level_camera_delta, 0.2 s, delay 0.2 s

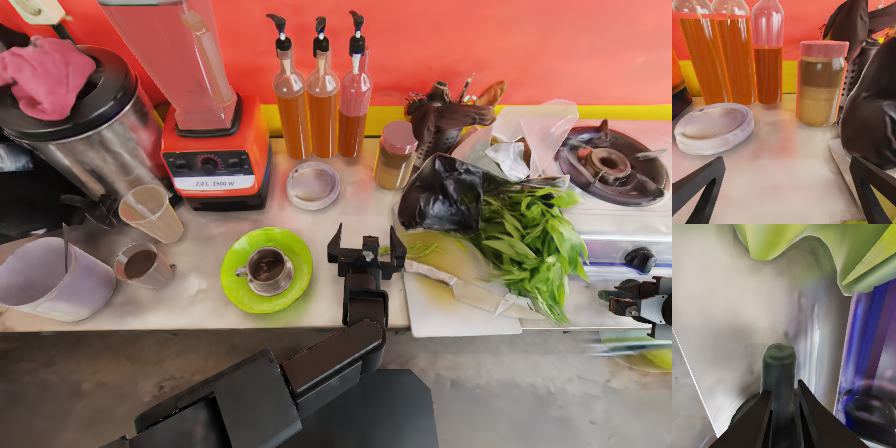R 552 558 171, -2 85 53, 5 -53 84, 18. L 64 524 290, 7 7 100, 100 -1 -7, 98. Base. Camera 598, 1 86 50, 100 -1 0

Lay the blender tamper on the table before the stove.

R502501499500500499482 L503500498500501500501 B500500500
